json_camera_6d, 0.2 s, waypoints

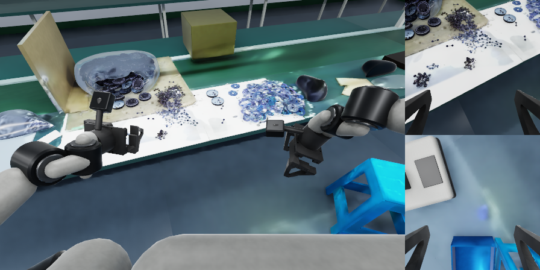R 237 70 555, -23 62 75, 26 -70 67, 89. L -212 -14 549, 18 -27 95, 98 14 -15, 89. Base. Camera 622, 0 -69 -72
{"right": {"position": [0.237, 0.070, 0.555], "rotation": [-0.937, -0.350, -0.002, 0.260, -0.699, 0.666], "gripper": 0.089}, "left": {"position": [-0.212, -0.014, 0.549], "rotation": [0.096, -0.953, -0.286, 0.979, 0.143, -0.148], "gripper": 0.089}, "base": [0.000, 0.000, 0.000]}

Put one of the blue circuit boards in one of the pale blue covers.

{"right": {"position": [0.237, 0.070, 0.555], "rotation": [-0.937, -0.349, -0.003, 0.259, -0.700, 0.665], "gripper": 0.089}, "left": {"position": [-0.211, -0.014, 0.549], "rotation": [0.096, -0.953, -0.286, 0.979, 0.143, -0.148], "gripper": 0.089}, "base": [0.010, -0.002, 0.005]}
